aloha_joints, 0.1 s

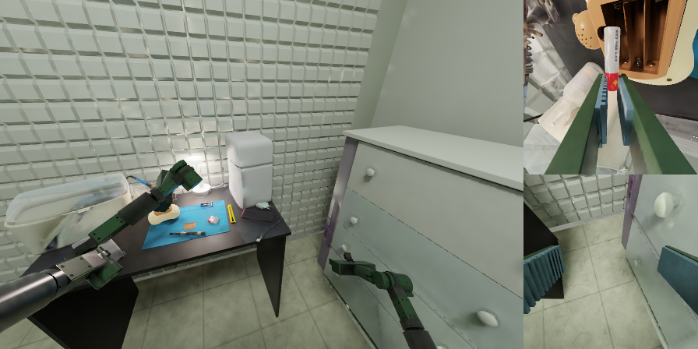R joints 108 -79 -87 -82 16 54 -5, 678 -389 -225, 73 3 -69, 0 -100 -4, 86. L joints -145 -79 135 -76 1 120 44, 740 468 82, 22 63 -74, -85 -24 -46, 9. Torso joints 505. Base. Camera 131 5 539, 89 -1 -46, -1 -100 0
[-2.530, -1.385, 2.362, -1.328, 0.022, 2.102, 0.766, 0.11, 1.879, -1.378, -1.515, -1.425, 0.277, 0.936, -0.092, 1.00, 0.505, 0.000, 0.000, 0.000]

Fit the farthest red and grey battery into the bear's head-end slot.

[-2.543, -1.402, 2.403, -1.267, 0.035, 2.105, 0.780, 0.00, 1.879, -1.378, -1.515, -1.425, 0.277, 0.936, -0.092, 1.00, 0.505, 0.000, 0.000, -0.001]
